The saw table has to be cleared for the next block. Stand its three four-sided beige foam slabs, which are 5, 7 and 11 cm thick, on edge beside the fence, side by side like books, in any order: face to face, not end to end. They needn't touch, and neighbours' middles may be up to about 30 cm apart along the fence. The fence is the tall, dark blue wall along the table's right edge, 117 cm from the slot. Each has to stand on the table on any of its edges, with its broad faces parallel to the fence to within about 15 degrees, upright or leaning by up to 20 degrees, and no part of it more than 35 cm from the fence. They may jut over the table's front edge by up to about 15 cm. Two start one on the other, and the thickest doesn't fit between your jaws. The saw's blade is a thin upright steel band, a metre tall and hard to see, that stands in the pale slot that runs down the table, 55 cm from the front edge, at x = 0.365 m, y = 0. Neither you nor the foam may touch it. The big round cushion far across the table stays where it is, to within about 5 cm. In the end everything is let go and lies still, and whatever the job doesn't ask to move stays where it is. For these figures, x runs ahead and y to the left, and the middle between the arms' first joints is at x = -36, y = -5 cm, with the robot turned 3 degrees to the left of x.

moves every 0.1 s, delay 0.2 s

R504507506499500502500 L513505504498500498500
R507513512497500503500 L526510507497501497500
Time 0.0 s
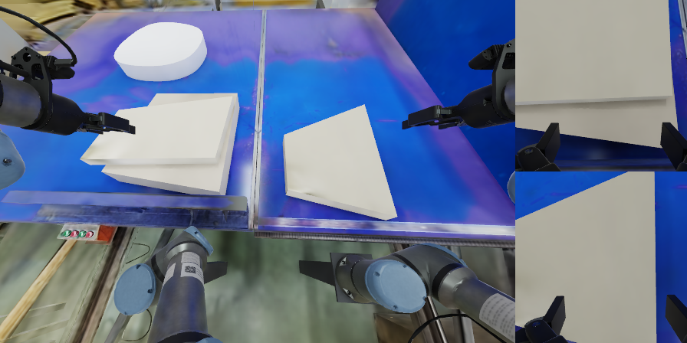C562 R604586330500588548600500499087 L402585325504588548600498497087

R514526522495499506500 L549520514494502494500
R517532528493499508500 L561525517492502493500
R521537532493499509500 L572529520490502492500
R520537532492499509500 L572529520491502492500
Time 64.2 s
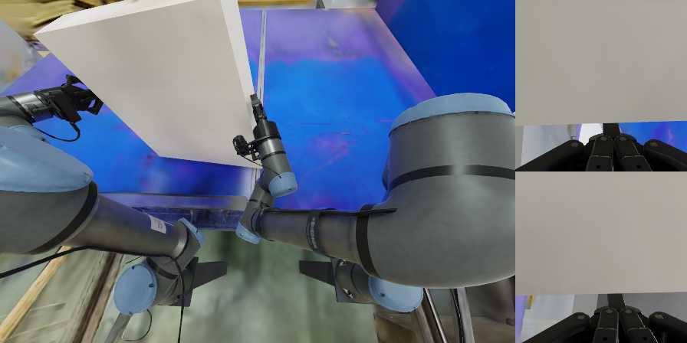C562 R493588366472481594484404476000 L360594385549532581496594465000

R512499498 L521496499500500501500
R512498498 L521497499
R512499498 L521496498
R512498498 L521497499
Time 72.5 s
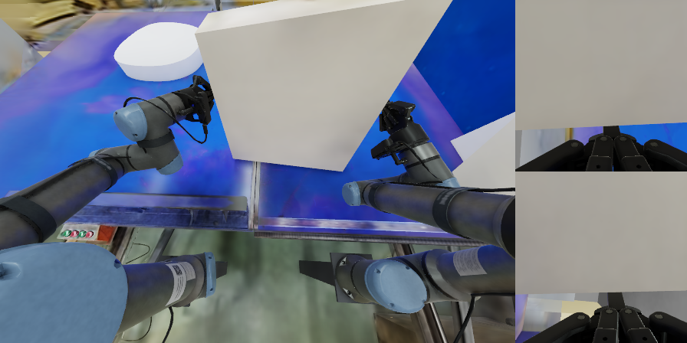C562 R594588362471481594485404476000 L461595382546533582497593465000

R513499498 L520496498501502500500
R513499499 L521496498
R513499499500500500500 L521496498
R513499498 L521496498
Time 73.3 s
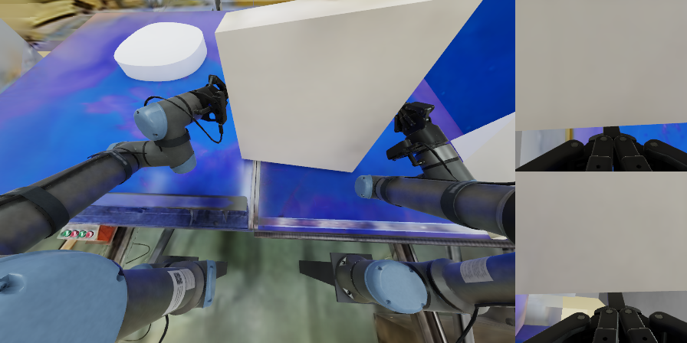C562 R605588361472482594484404477000 L473595382547533582496593465000

R513499498 L521496498501502499500
R513498498 L521496498
R513498498501500499500 L520496498
R513499498 L520496497
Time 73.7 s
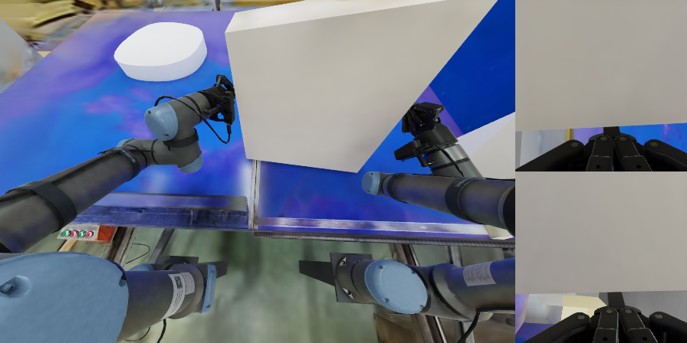C562 R611588360472482594484404477000 L479595382547533582496594465000

R510499499 L517496498
R507499499 L514495498
R501498499 L508495498
R499499499 L505496498
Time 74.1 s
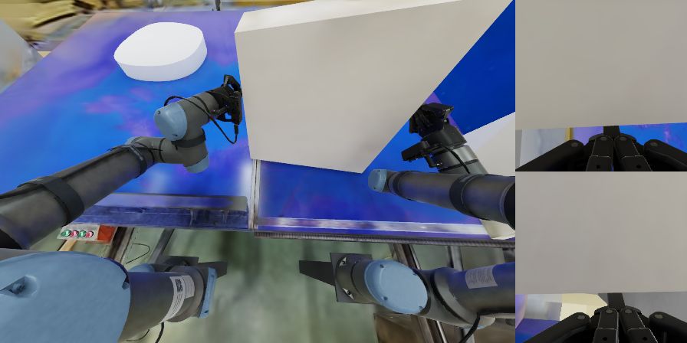C562 R617588360473481594484404476000 L484595382548533582496594465000

R496499500 L503496498
R496499500 L503496498
R496498500 L503496498
R497499500 L503496498
R496499500 L503496498
R496498500 L503496498
R496498499 L503496498
R496498499 L503496498
R496498499 L503496498
R496498499 L503496498
R496498499 L503496498
R499499498499499500500 L506496498501502500500
R502499497497500501500 L509496498
R507499494495501501500 L515496498
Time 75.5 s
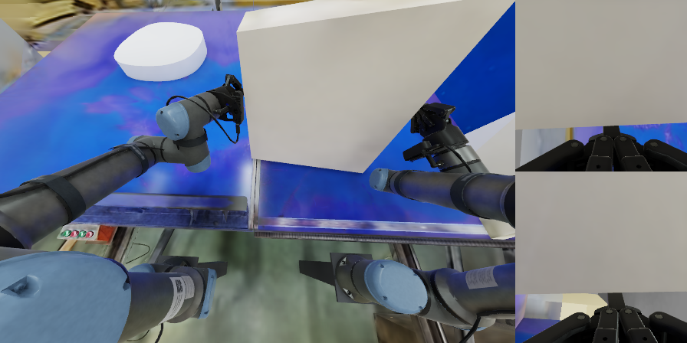C562 R617588360473481594484404476000 L485595382548533582496594465000

R510498492494501501500 L518496498501503500500
R512498491494501501500 L521496498501503500500
R512498491494501501500 L520496498501503500500
R512498492494502501500 L521497498501503499500
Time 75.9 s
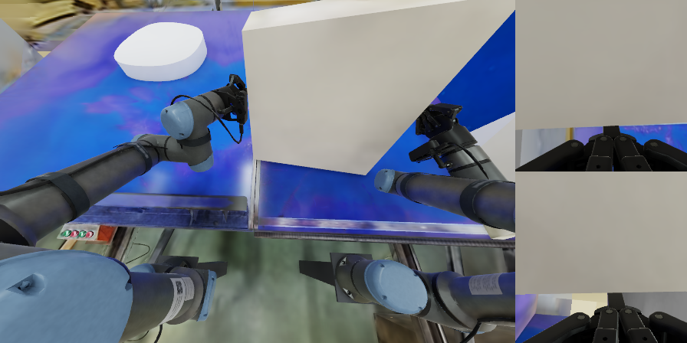C562 R621588358475487596485403483000 L489595382549533581495594465000

R512498491494502501500 L520496498501503499500
R512498491494502501500 L520496499501503499500
R512499491494501501500 L521495498
R511499492494501501500 L520496499500503500500
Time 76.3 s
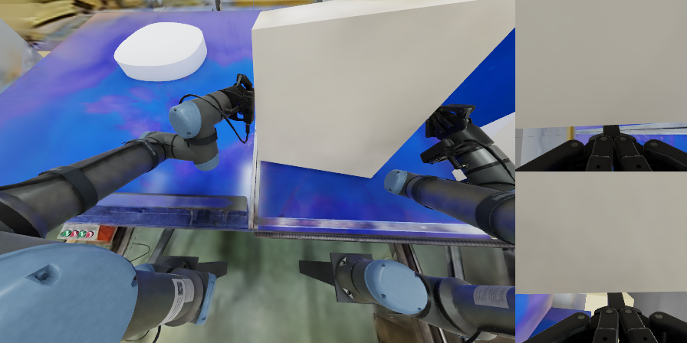C562 R627588356478495598486401492000 L495595382551532580495594466000

R512498492495502501500 L520496498
R511497492495502501500 L520496499501503500500
R512497491495502501500 L521497498501503500500
R511498491495501501500 L521496499501503499500
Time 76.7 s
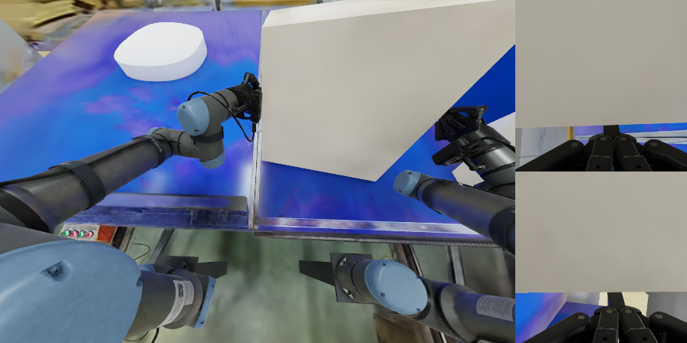C562 R632588353482502598487401500000 L501595383553533578494593465000

R512497492496501501500 L521496498501503499500
R512497492496501501500 L521496499
R511496492496502501500 L520495498501503500500
R511496492497502501500 L520496499501503500500
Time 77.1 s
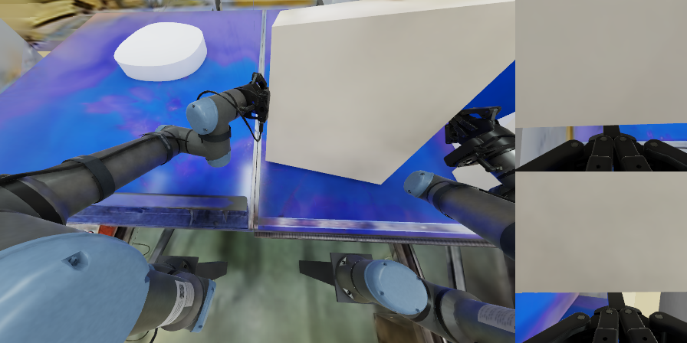C562 R637589350484509598489401507000 L507595383555532577493594466000

R511497493497502501500 L520496499500504500500
R512498493497501501500 L521497499501503500500
R511497492497501501500 L520496499501503500500
R511497492497501501500 L521497499501503499500
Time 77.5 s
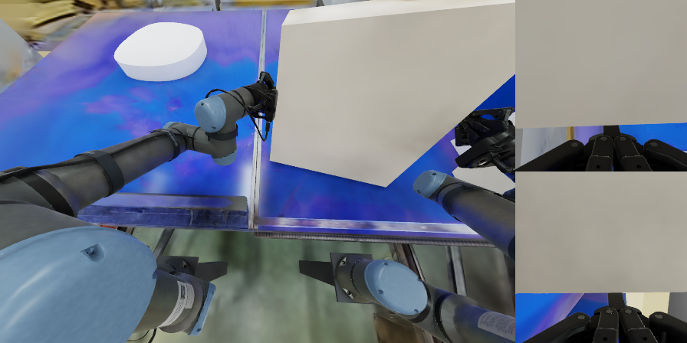C562 R643589347488513598491401512000 L513595384557533576492594466000

R511496492497502500500 L520495499501503499500
R511497493497502500500 L520496499500503499500
R511496493498502500500 L520496499501503500500
R511497493498501501500 L521496499500503500500
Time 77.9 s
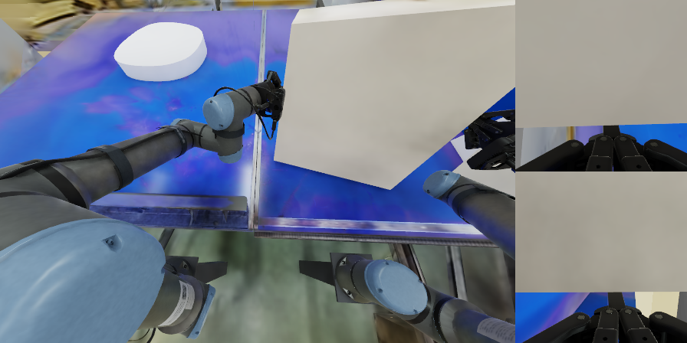C562 R648589345490518598492402517000 L519595384559532574491594466000

R511497492498501501500 L521496499501503500500
R510497492498501501500 L520496499501503499500
R510497493499502500500 L520497499501503499500
R510496493499502500500 L520496499501503499500
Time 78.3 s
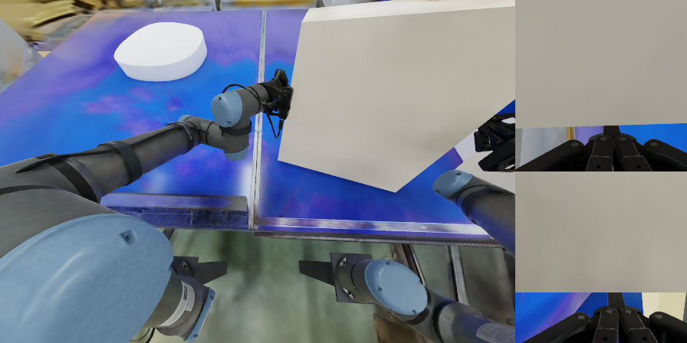C562 R653589342493521597494402521000 L525595385560533573490594466000

R511497493 L521495499500503500500
R511497493499501501500 L521496499500504500500
R510497493499501501500 L520496499500503500500
R510497493 L520497499501504499500
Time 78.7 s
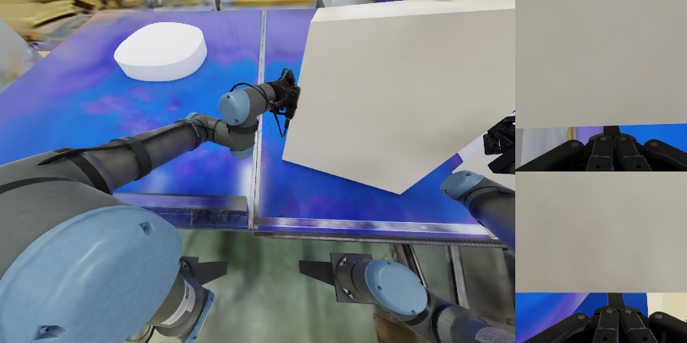C562 R657589339496523597495403523000 L531595386562533571489594466000

R510496493499502500500 L520496499501503499500
R510497493 L520496500501503499500
R510498493499502500500 L520496499501503500500
R510497493 L521496499501503500500
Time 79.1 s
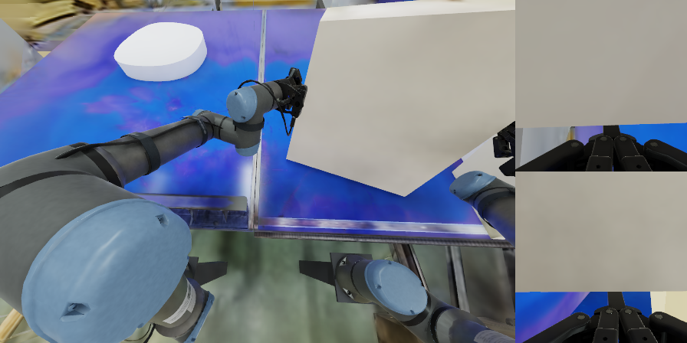C562 R662588337498525597497403525000 L537595387565532569489594467000

R510497494500502500500 L520496499501503500500
R510497494 L521496500500503499500
R510498494500502500500 L520497499500504499500
R510498493 L521496499500504499500
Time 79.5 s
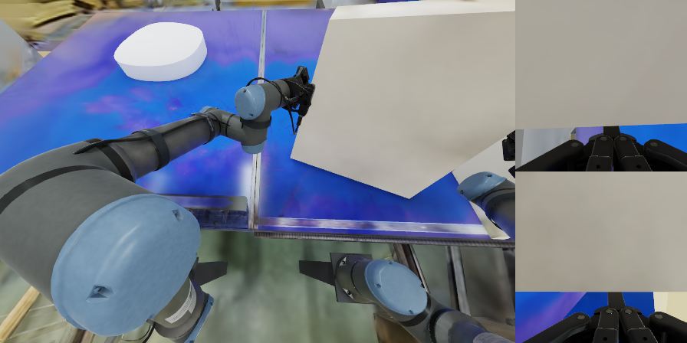C562 R666588334501526597497403526000 L543595388566532568487594467000

R510498493501502500500 L520496499501504500500
R510497493 L521496499501503500500
R510497494501502500500 L520497499501503500500
R510498494 L520497499500503499500
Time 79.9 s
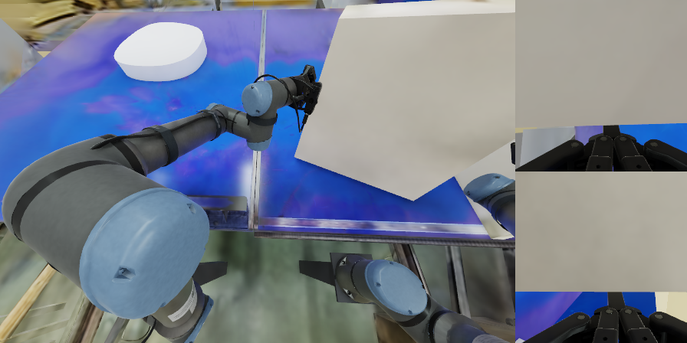C562 R671588332504526597498403526000 L549595389568533565487594468000

R509498494500502500500 L520496500500503499500
R510498494 L520496499500504499500
R509498494500502500500 L520496500501503500500
R510498494501502500500 L520496499501504500500
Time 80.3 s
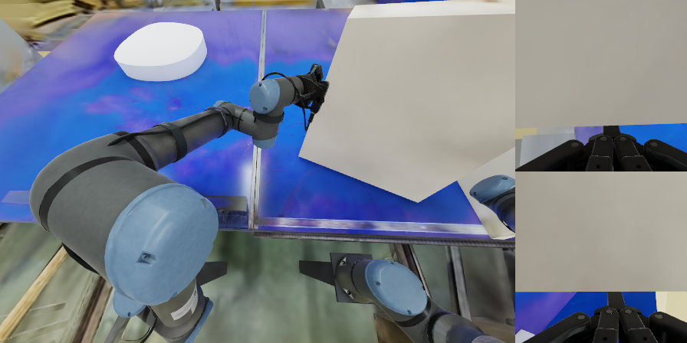C562 R675588329507526596499403526000 L555595390570533563486594468000

R509498494 L520496500501503499500
R510497494501502499500 L520496499501504499500
R509497494 L520497500500503499500
R507498496500501500500 L516496499
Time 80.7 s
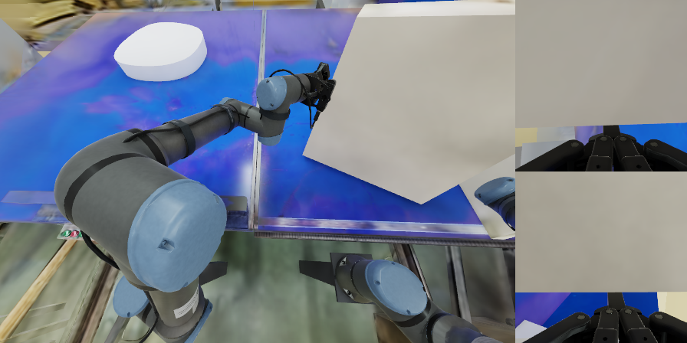C562 R679589327510525596500403525000 L561595391572532561485594468000

R505498497 L513497498500502500500
R501498499 L507496497
R499497500 L505496497
R498497501 L503496497
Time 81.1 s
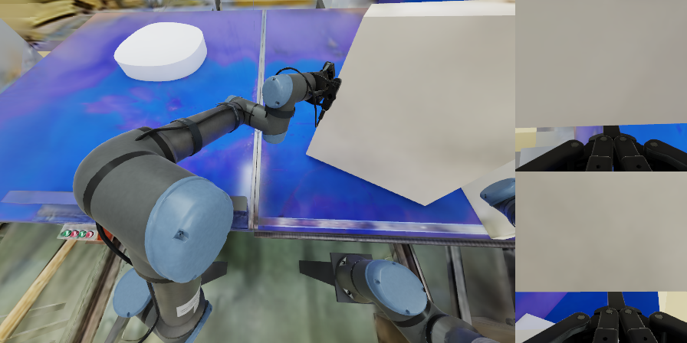C562 R682589325511526596501403526000 L566595392573533560484594468000

R498497501 L503496497
R498497501 L503496497
R498497501 L503496497
R498497501 L503496497
R498497501 L503496497
R498497501 L503496497
R498497501 L503496497
R498497501 L503496497
R497498501 L503496497
R497498501 L503496497
R499497500501500499500 L506496498
R501497498501501499500 L509496498501502499500
R504498495501502499500 L514496499501503499500
R507499493 L518496499501504499500
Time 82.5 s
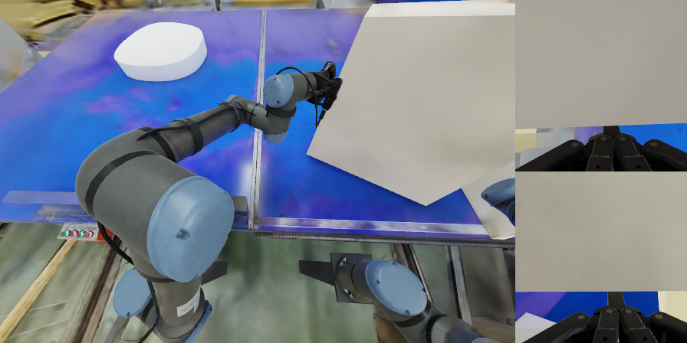C562 R683588325512525596500403525000 L567595392573533560484594469000

R508499493500502500500 L520495500501504499500
R508498493500502500500 L520496500501504499500
R507498493501503500500 L520496500501504499500
R508497493501503499500 L520496499501504500500
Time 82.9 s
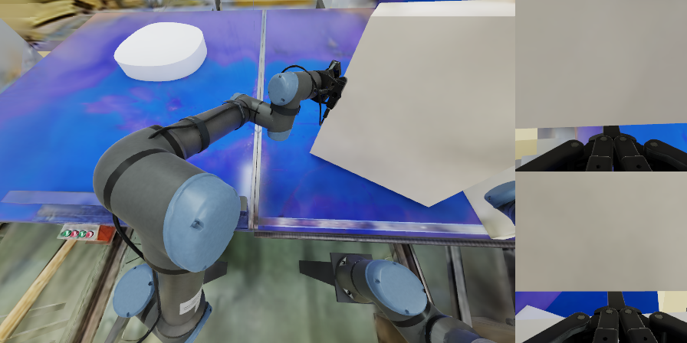C562 R686588322515525596501403525000 L572595393575532557483594469000

R508498493 L520496499501504500500
R508499493500502499500 L520496499501504499500
R507498493501502500500 L520496499501504499500
R507498494501503500500 L520496500501503499500
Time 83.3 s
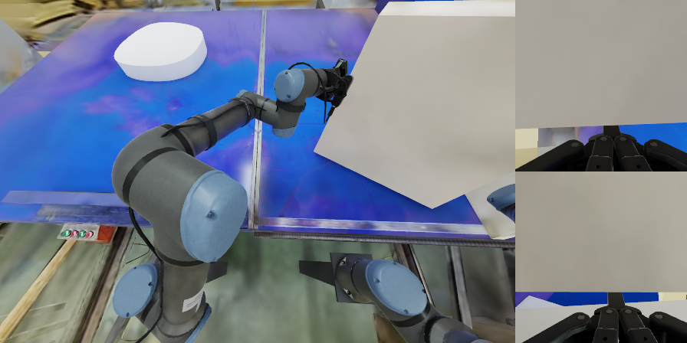C562 R689588320518525595501403525000 L578595394578532555482594471000

R507498494 L520496499500504500500
R507499494501502499500 L520497499500504499500
R507498494501502499500 L520497498501504499500
R507498493 L520497499501503499500
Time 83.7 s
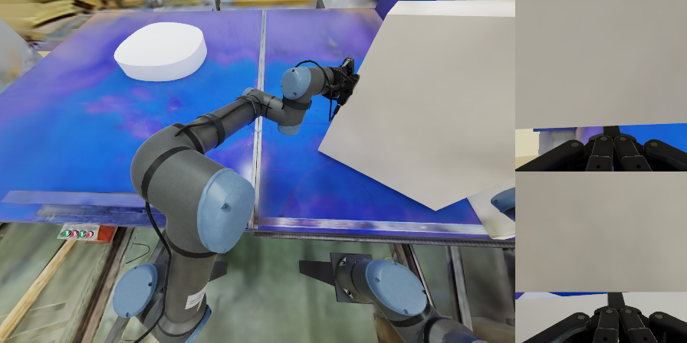C562 R692588317522524595502403524000 L584595396579531552482594471000

R508499493500502500500 L521496499501504499500
R507499494501502500500 L520496499501504499500
R507499494501503499500 L520497499501504499500
R507499494 L520497498501504500500
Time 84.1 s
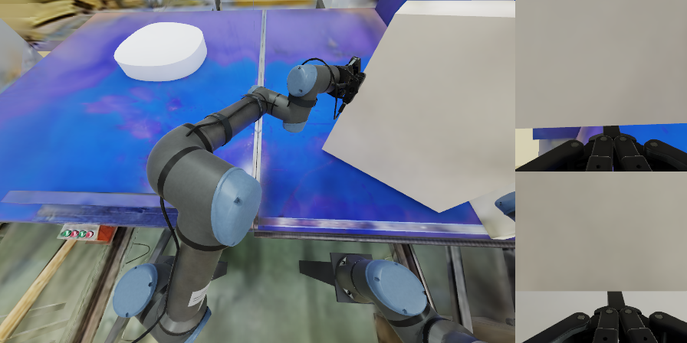C562 R696589314525524594502403524000 L590595397581531549481594472000

R507499494500502499500 L520497498500504500500
R507499494501502500500 L520497498501504500500
R507498494501503500500 L520497498501503499500
R507498494 L520497498501504499500
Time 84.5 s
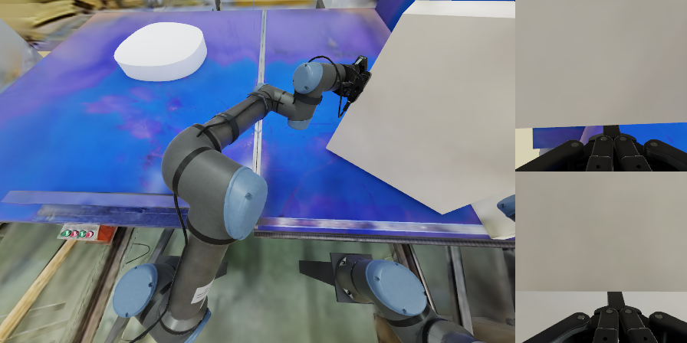C562 R699589312528523593503403523000 L596595398583531546480594473000

R507499494500502499500 L520497498500504499500
R507499494501502499500 L520497498500504499500
R507500494 L520498498501503499500
R507501494501502500500 L520499498501503499500
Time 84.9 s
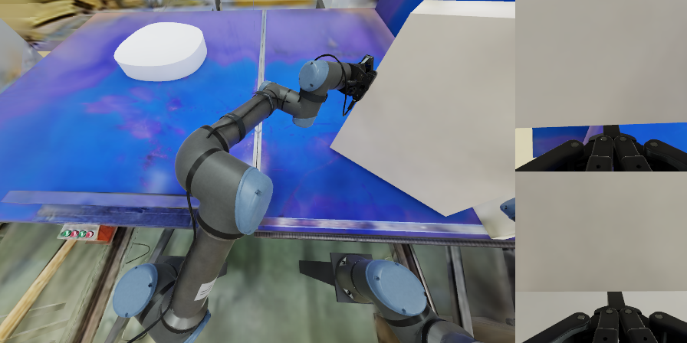C562 R702589309532522592503403522000 L602596399585530543479594474000

R506502495500502499500 L519500498501504499500
R506502495500503499500 L519500498501504500500
R504504496 L515501497501503500500
R503504498 L511501497
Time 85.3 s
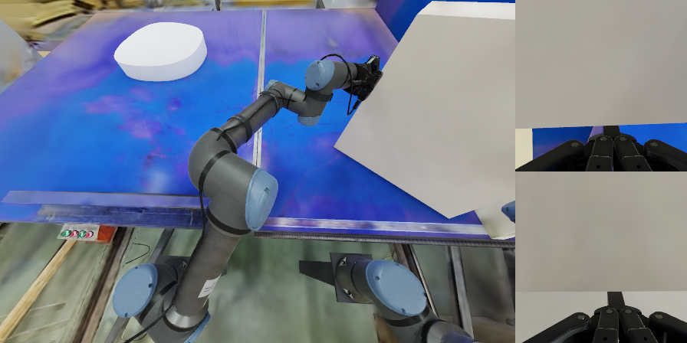C562 R705590307535522591503402522000 L608597400586530541479595475000

R500503500 L505501496
R499503500 L503500497
R500502499 L501499498
R502502498 L500498499
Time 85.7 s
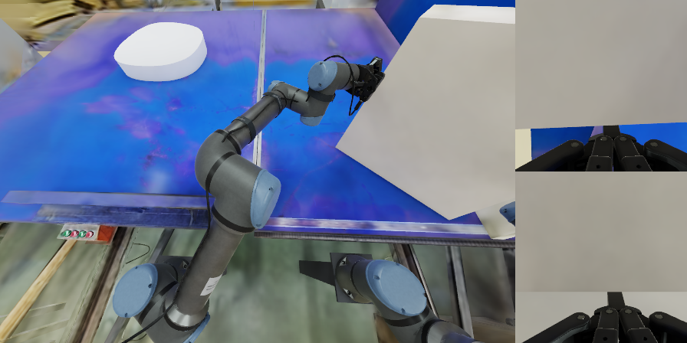C562 R706591306536522591504403522000 L611598400587530540478595476000

R505501496 L497498502
R507498493 L494498505
R508497492 L491498508
R508497492 L490499509
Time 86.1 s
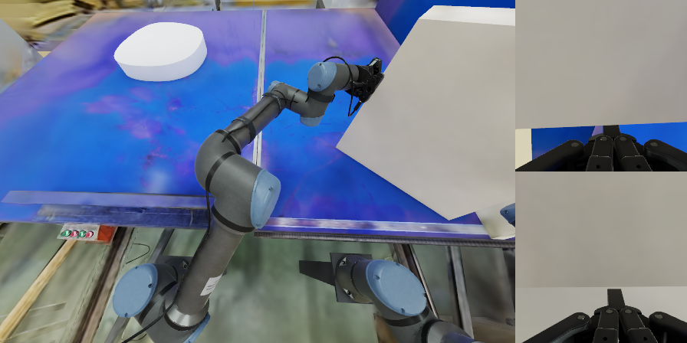C562 R707592305536522591504402522000 L610599400587530539479595476000

R506499495 L493498506
R503499498 L496497503
L498496501
L499496501
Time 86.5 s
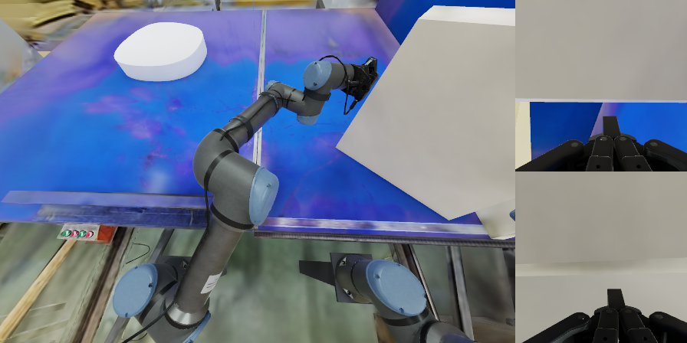C562 R709592303536522591504402522000 L608599402587530539478595476000

L499495501
L499496501
L499498501
L499498500
hold
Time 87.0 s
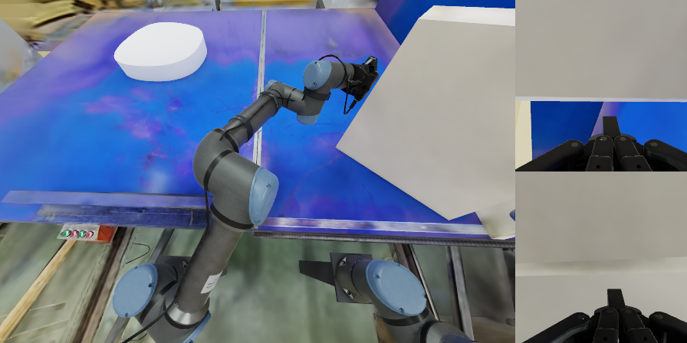C562 R709592303536522591504402522000 L608599403587530539479595476000

hold
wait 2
R496506490500503504500 L491498498
R493512481500506508500 L482496496
R485527466500511516500 L465491491
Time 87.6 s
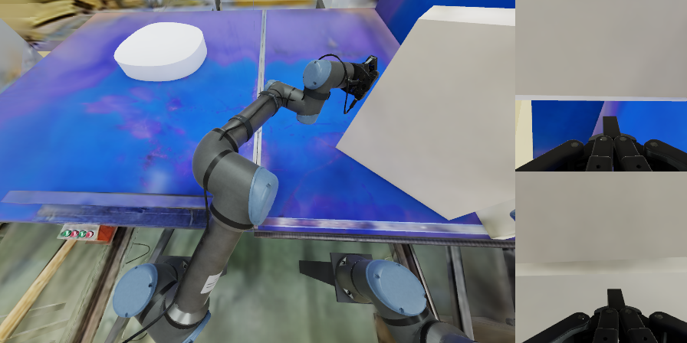C562 R709592303536522591504402522000 L607598403587529539479595476000

R480535459500514521500 L455487488
R471545460500515526500 L444485481500497500514
R468547468500515528500 L441485476500495500513
R464552487498511529500 L438486470500493500526
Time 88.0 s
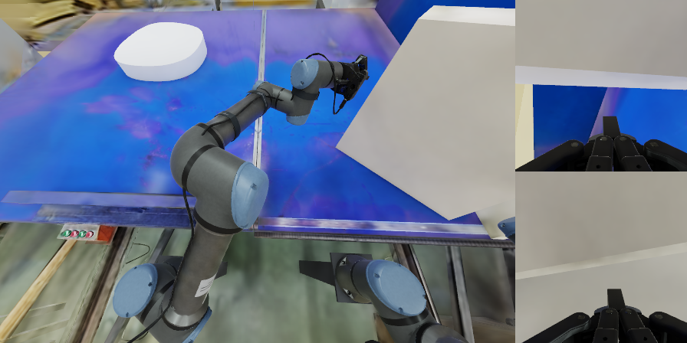C562 R704601291543530585526405520000 L595595399587530540479595476000

R462552500497509530500 L437485469500493499515
R461551517496504528500 L436485468500492499527
R460548524495502527500 L435486468500492500516
R460544532493499523500 L435486468500492500527
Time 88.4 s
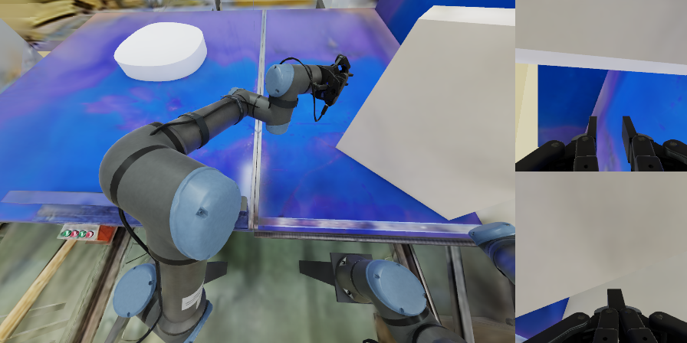C562 R692618287540547578560421517000 L573590388584529547481595475025

R459541534492498521500 L435486468500492500517
R459538536491497517500 L435486468500492500527
R458538536490496515500 L435486468500492500516
R456536536489495512500 L435486468500492500527
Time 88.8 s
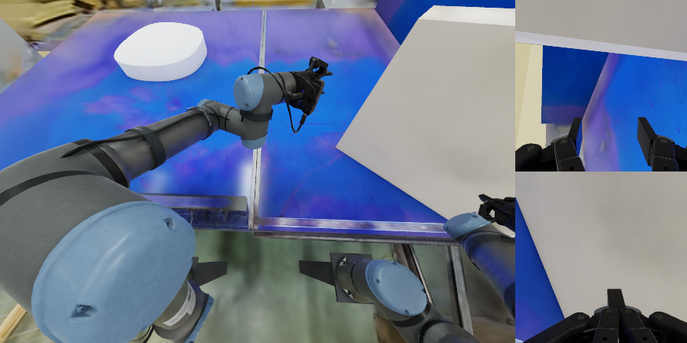C562 R677634298524563574579443523000 L550585376578529555484595473053

R455535535489494511500 L436487468500492500516
R454534534489494508500 L450490475500494500519
R454534533488493506500 L464493482500496500508
R453534532488493502500 L484497492500498500506
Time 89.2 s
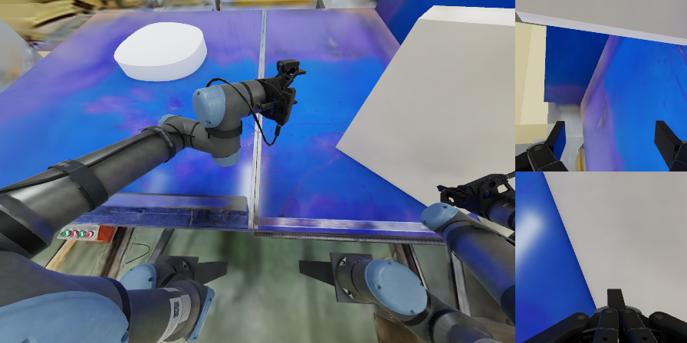C562 R662646311509575565584459535000 L527581364573529562486595471080

R453534531487493501500 L493499496
R453535531488493497500
R455536532488494495500
R458536534489495490500
